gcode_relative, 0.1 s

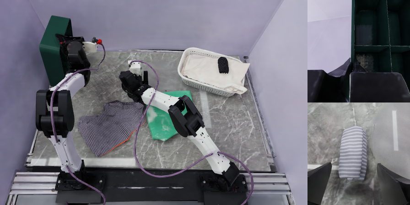R 515 94 42, 89 2 -46, 4 -100 4, 83. L 560 419 306, 87 49 5, -3 17 -99, 3. Camera -147 22 964, 50 -2 -87, 0 -100 3

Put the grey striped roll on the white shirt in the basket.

T1 G91 G1 X2.6 Y0.2 Z-5.9 A0.0 B0.0 C0.0 S83.9
T2 G91 G1 X0.0 Y0.0 Z0.0 A0.0 B0.0 C0.0 S0.0
